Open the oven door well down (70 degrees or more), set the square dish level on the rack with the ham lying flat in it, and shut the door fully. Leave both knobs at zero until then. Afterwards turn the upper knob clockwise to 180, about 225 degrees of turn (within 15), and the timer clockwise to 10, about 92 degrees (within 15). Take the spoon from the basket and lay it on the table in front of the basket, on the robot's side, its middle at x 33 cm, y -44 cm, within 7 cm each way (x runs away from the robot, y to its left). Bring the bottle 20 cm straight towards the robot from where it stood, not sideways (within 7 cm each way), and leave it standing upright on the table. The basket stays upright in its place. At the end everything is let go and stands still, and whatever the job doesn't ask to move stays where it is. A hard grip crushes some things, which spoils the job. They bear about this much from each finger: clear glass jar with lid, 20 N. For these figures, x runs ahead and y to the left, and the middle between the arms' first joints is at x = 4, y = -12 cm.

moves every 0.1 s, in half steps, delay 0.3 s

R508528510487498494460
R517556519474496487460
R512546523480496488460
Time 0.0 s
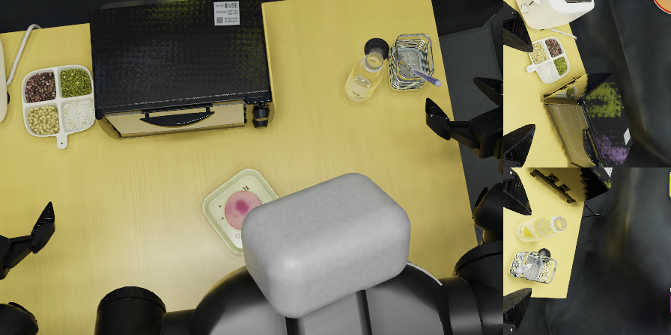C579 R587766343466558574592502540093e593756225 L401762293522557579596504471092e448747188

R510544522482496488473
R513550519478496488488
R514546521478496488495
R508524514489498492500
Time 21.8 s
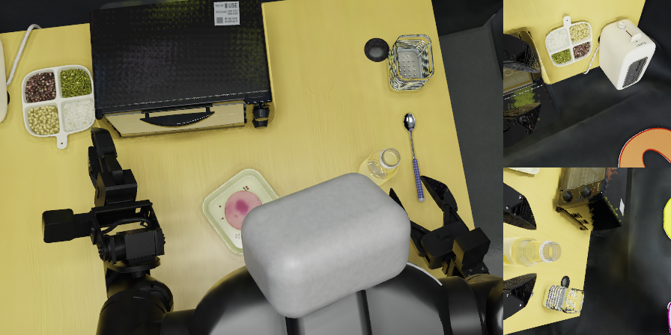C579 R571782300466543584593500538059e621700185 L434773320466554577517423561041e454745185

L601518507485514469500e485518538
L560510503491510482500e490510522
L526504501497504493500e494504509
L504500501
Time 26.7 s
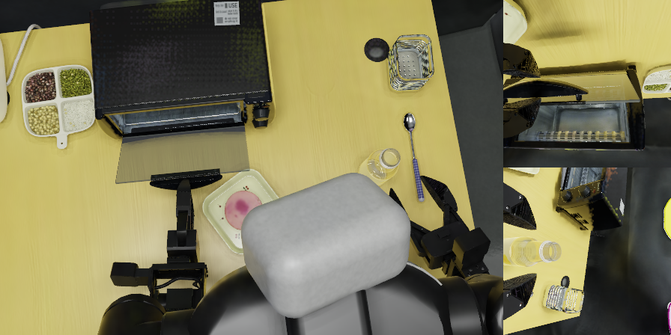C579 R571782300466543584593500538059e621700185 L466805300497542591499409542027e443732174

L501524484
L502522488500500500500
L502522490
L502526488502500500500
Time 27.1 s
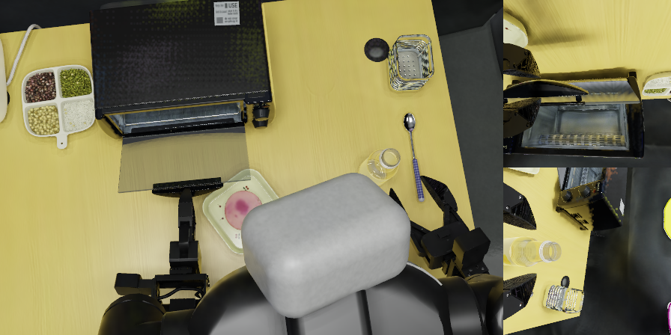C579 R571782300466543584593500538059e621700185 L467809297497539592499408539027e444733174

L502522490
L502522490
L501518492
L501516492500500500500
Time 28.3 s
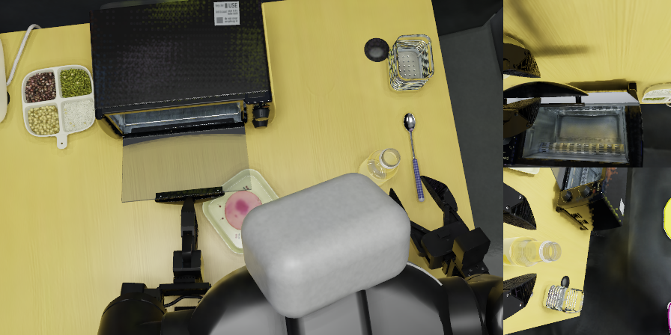C579 R571782300466543584593500538059e621700185 L467817294496535593498407535027e445736176

L501512496500500500500
L501512496
L501512496
L501512496
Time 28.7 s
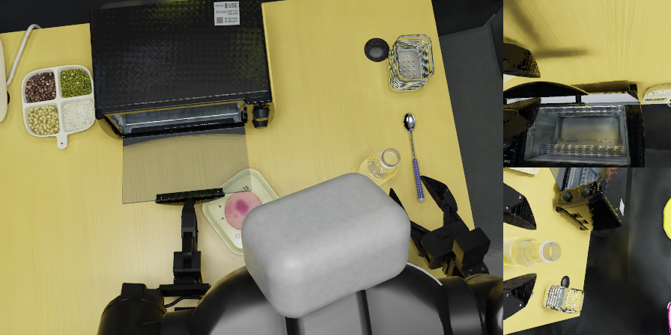C579 R571782300466543584593500538059e621700185 L467819294497535594499406535027e445736176

L501510496500500498500
L501510496
L501508496
L501506496
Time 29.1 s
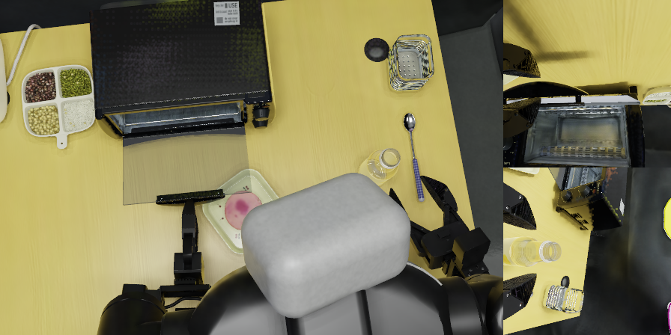C579 R571782300466543584593500538059e621700185 L467820293497534594499406534027e445737177

L501504496
L501504496
L500504498
hold
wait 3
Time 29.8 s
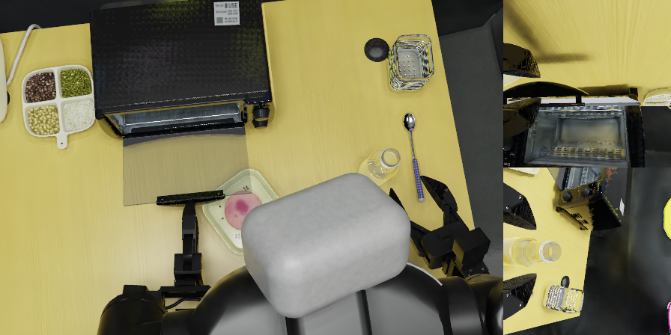C579 R571782300466543584593500538059e621700185 L467821293497534594499406534027e445737177

L500496488
L500490478
L500490478
L499488486489508502500
L498486487477518504500
L498480489473524505500
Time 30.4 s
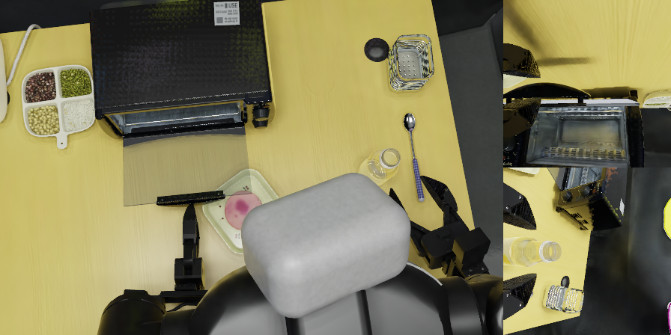C579 R571782300466543584593500538059e621700185 L468821290497535594498406535026e444735176

L502480490473524505500
L505484493477526506500
L509488494478528508500
L509492494480530510500
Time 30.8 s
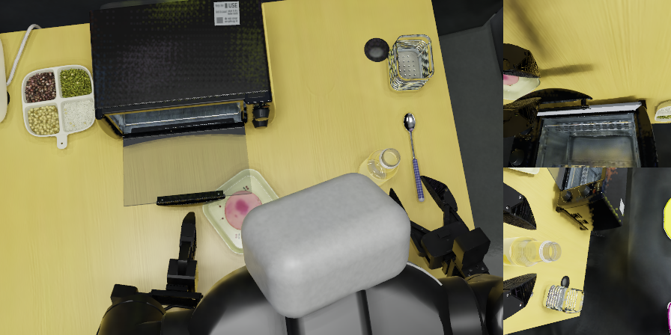C579 R571782300466543584593500538059e621700185 L468820286507552585505415552026e435729175

L513494496482530511500
L513498496481532513500
L514496501484532511500
L509492508493520507500
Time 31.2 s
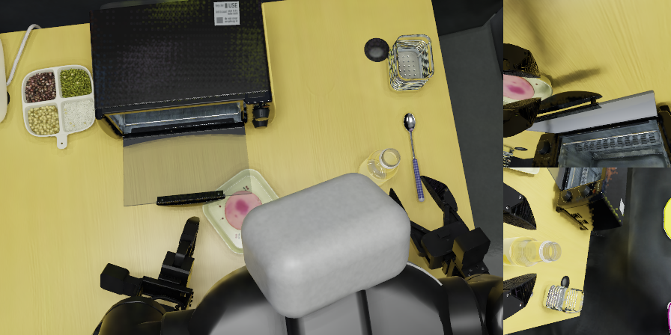C579 R571782300466543584593500538059e621700185 L470820283519567571521426564026e422724179

L509494508495516507500
L512500500490520508500
L511498504491520506500
L511498504491518506500
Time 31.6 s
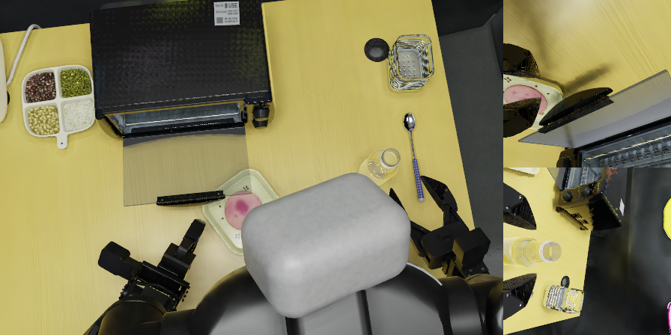C579 R571782300466543584593500538059e621700185 L473822280526577558539437567026e413722186

L511498504493518507500
L511496504493518505500
L509496504493514505500
L509496504495514505500
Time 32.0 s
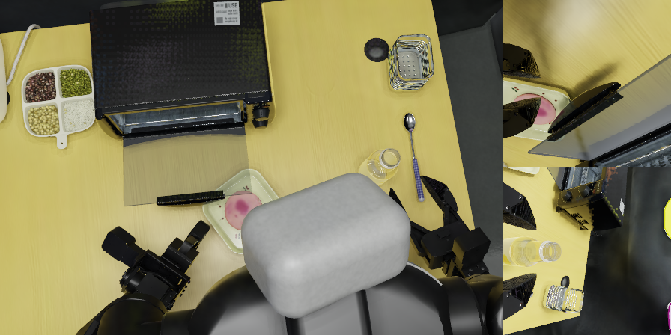C579 R571782300466543584593500538059e621700185 L475823279529583547551445566026e409723191

L512496502495512503500
L507498503495512503500
L507498503495512503500
L507498503495512505500
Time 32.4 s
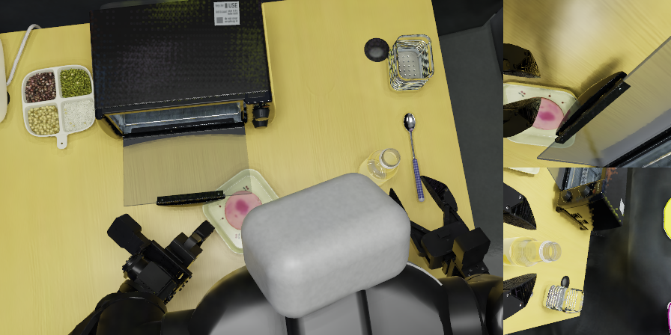C579 R571782300466543584593500538059e621700185 L476823278530587539559451564026e407724196

L506498503495508503500
L507498505496508501500
L506500503495512503500
L507500503495512505500
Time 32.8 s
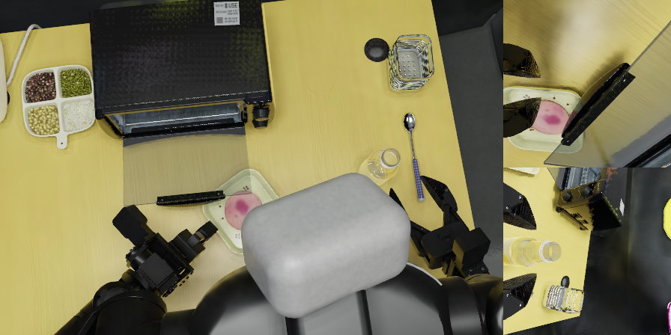C579 R571782300466543584593500538059e621700185 L477824278530589533565455562026e406726199

L507500503495512505500
L510498502495512503500
L506498503498508502500
L503498505
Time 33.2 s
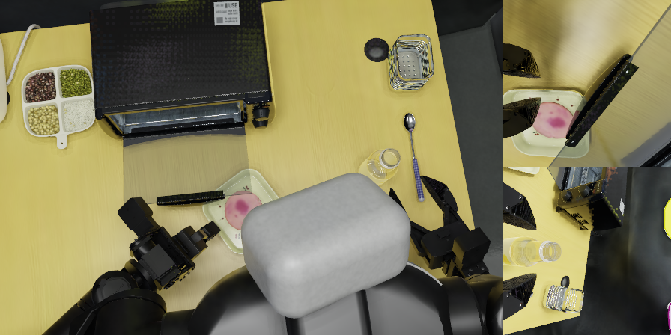C579 R571782300466543584593500538059e621700185 L478824277530592526570460559026e406728203

L501498504
L501498504
L501498504
hold
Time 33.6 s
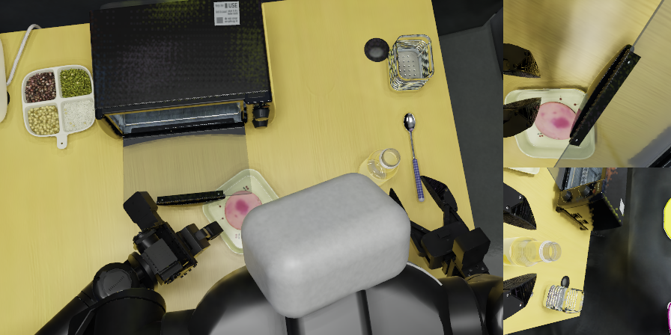C579 R571782300466543584593500538059e621700185 L479824277530593523573462557026e406729205

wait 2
L506510503
L509522506
L511528506
L511528508
L511528508
L511526508
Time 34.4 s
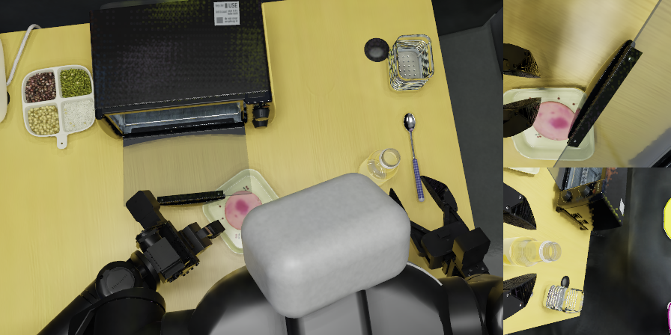C579 R571782300466543584593500538059e621700185 L480828278530593523574462556026e408732205

L507514503500500500474
L504504501500500500474
L500500500500500500482
hold
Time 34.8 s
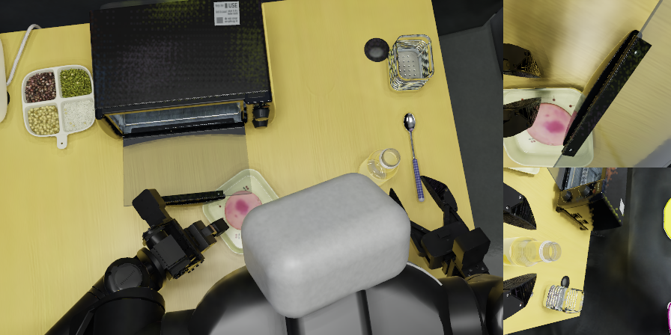C579 R571782300466543584593500538059e621700185 L482832279530593523574462556019e411735206

hold
hold
L500496500
L498492500
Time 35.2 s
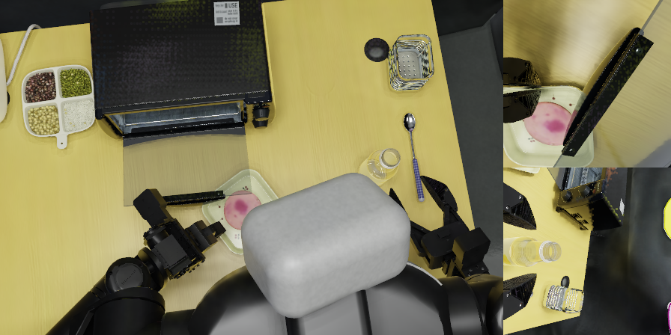C579 R571782300466543584593500538059e621700185 L482832279530593523574462556003e411735206

L499490496500498500499
L497492495500496500499
L493496484500490500499
L488498479500486500499
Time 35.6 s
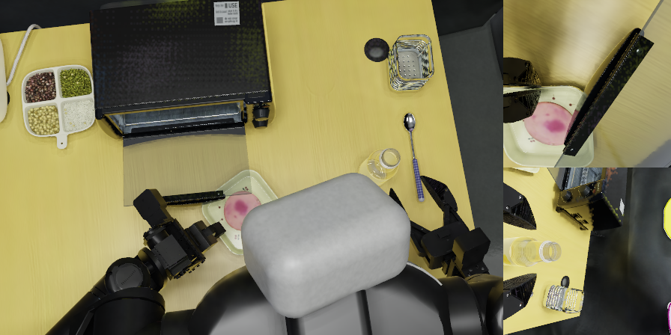C579 R571782300466543584593500538059e621700185 L482831279530593523573462557003e411735205

L487498471500486498499
L487498473500486498499
L488498477500488500499
L492498478500488500499
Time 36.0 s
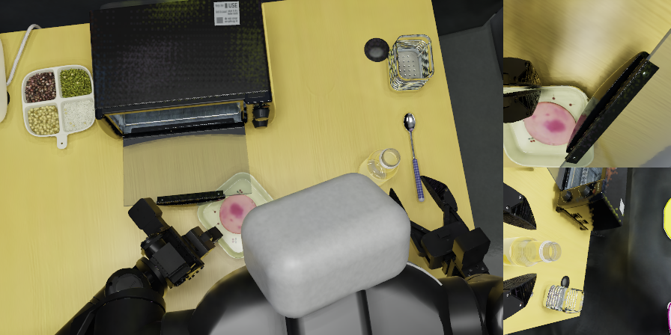C579 R571782300466543584593500538059e621700185 L480831275528593525568462562003e410732201

L490496478502486500499
L489496473500484500499
L489498472500484498499
L490498476500486498499
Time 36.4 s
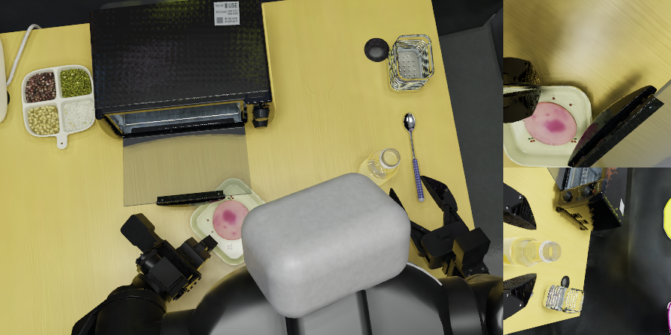C579 R571782300466543584593500538059e621700185 L477831271526593528563462568003e410729197

L489498473500486500499
L488496475502484500499
L489498472500484498499
L489498472500484498499
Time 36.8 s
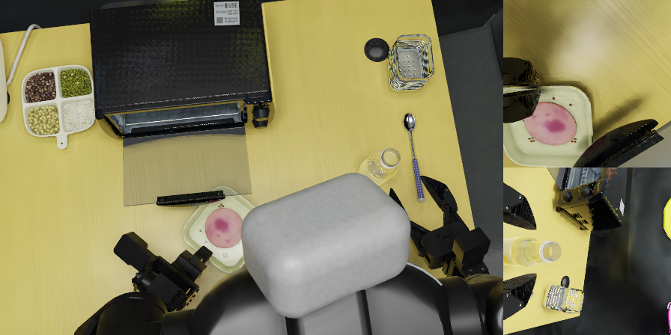C579 R571782300466543584593500538059e621700185 L474831265522593531555462574003e411725191

L488498475500486500499
L490498476500486500499
L488496477500484498499
L486496475500484498499
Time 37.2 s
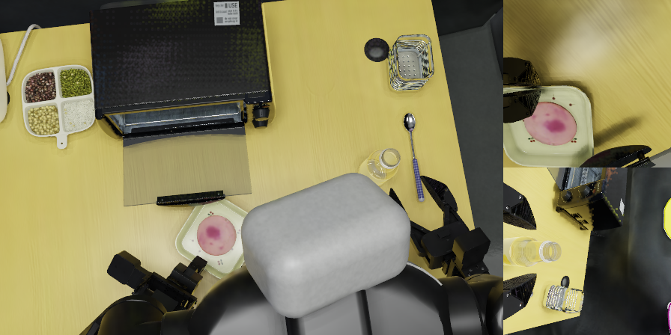C579 R571782300466543584593500538059e621700185 L472831260519592533547462579003e413722186

L487498473500484500499
L488498475500484500499
L490492476502486500499
L488488477502486500499
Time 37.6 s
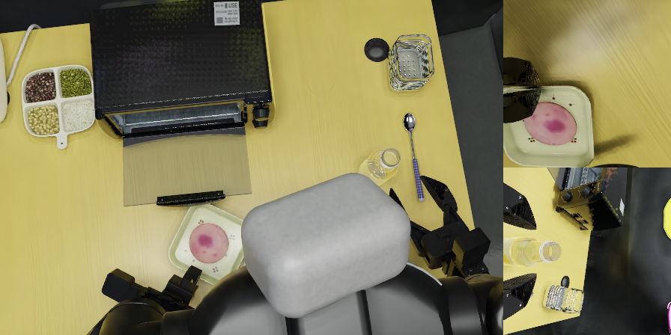C579 R571782300466543584593500538059e621700185 L470831256516592535539461584003e414718182

L491482482502490498499
L494476491502492498499
L496442497507496497499
L500412502509500498499
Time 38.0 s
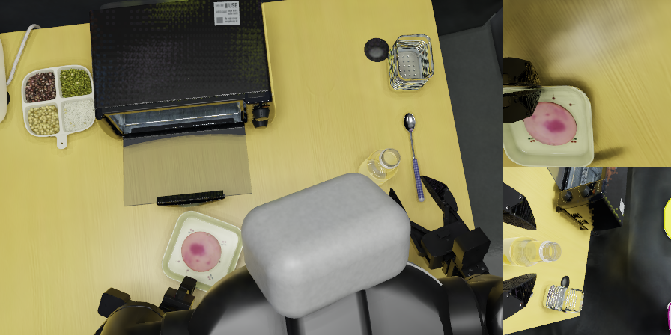C579 R571782300466543584593500538059e621700185 L467829250513592537530461587003e416713177

L502398500511502498499
L502396500511500496499
L503438496
L502478498
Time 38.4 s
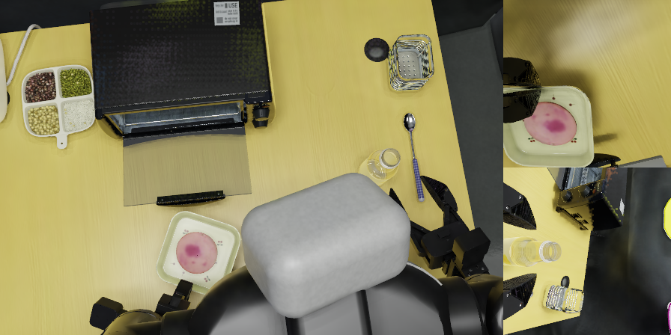C579 R571782300466543584593500538059e621700185 L467817250513590542528456586003e413705176

L500496502
L499496504
L499498504
hold
